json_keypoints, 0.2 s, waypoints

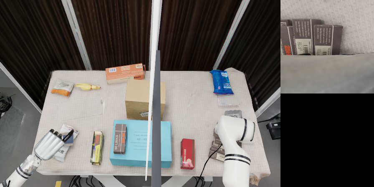R 436 -418 26, -25 7 -96, 93 -25 -26, 67, tips -21 80 131, -34 135 145, -31 76 88, -43 78 70, -59 76 60. L 300 362 207, 56 -34 -76, 43 -66 61, 87, tips 2 72 139, 15 145 149, 19 75 87, 34 77 76, 49 78 63. Camera -33 17 1200, 49 2 -87, 3 -100 -1
{"right": {"points": [466.5, -426.3, 141.6, 395.7, -406.5, 37.4, 476.4, -428.5, 14.4], "thumb": [-21.2, 80.4, 131.3], "index": [-33.7, 135.1, 144.8], "middle": [-30.8, 75.9, 88.5], "ring": [-42.9, 78.0, 69.9], "little": [-58.9, 75.9, 60.5]}, "left": {"points": [232.6, 402.4, 297.3, 322.9, 326.3, 239.4, 276.9, 397.5, 173.6], "thumb": [2.2, 72.0, 139.0], "index": [14.9, 144.8, 149.3], "middle": [19.3, 75.4, 86.9], "ring": [33.9, 76.7, 75.5], "little": [49.0, 78.5, 62.9]}}

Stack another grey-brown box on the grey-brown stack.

{"right": {"points": [464.8, -425.6, 135.8, 411.9, -410.7, 26.5, 456.3, -422.7, 13.7], "thumb": [-19.0, 86.4, 125.0], "index": [-34.0, 124.9, 144.0], "middle": [-30.7, 75.9, 88.4]}, "left": {"points": [232.5, 402.2, 297.2, 323.4, 325.4, 240.1, 276.3, 398.2, 172.8], "thumb": [2.1, 72.7, 138.5], "index": [14.9, 144.7, 149.3], "middle": [19.3, 75.4, 86.8]}}
